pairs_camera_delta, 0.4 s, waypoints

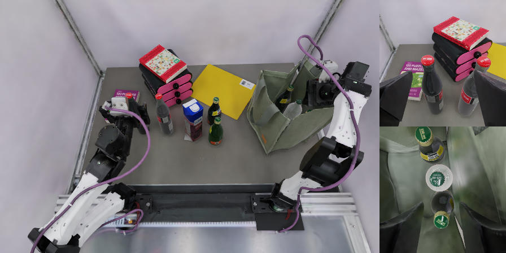R 485 -107 886, -9 -19 98, 99 -15 6, 52. L -207 -78 781, 0 -90 44, 100 -1 -3, 85. Camera 959, -4 -49 -87

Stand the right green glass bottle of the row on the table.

R: position x=+5 y=+54 z=+37 rotation rx=+0.5 ry=+0.1 rz=+0.3 grip=+1 | L: position x=+0 y=+0 z=+0 rotation rx=+0.0 ry=-0.1 rz=+0.0 grip=+1
